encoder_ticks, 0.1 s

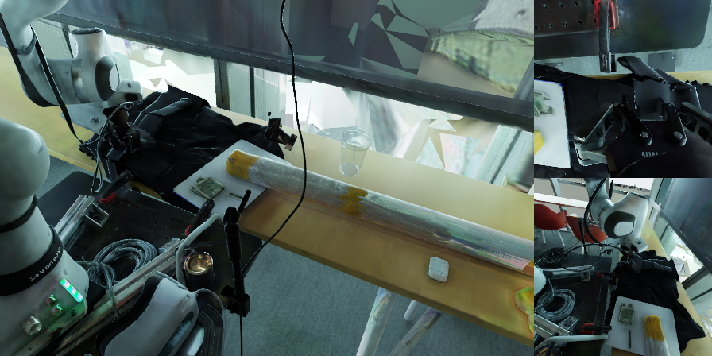R joints 15 21 9 -145 -11 166 35, 405 199 81, 0 0 -100, 2 100 0, 53. Camera -152 -544 745, 66 34 -67, 47 -89 0
2222,2284,2147,399,1920,3938,2451,53

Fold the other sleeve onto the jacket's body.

2222,2284,2147,399,1920,3938,2451,13
